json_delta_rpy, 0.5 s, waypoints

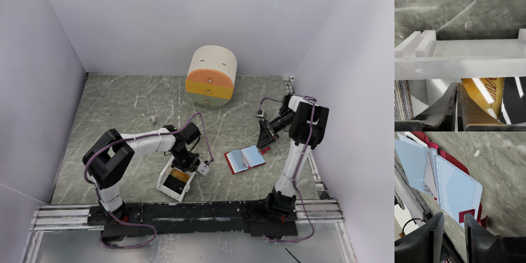R 289 -303 37, -27 74 -61, 21 -58 -79, 23. L 174 35 31, -26 -36 -90, -86 50 5, 0. Camera -175 35 938, 51 -5 -86, -3 -100 4

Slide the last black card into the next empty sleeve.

{"right": {"position": {"x": -0.3, "y": -0.2, "z": -0.2}, "rotation": {"roll": 0.0, "pitch": -0.1, "yaw": 0.0}, "grip": 0.26}, "left": {"position": {"x": 0.8, "y": 2.8, "z": -5.3}, "rotation": {"roll": 0.9, "pitch": 0.7, "yaw": -0.3}}}
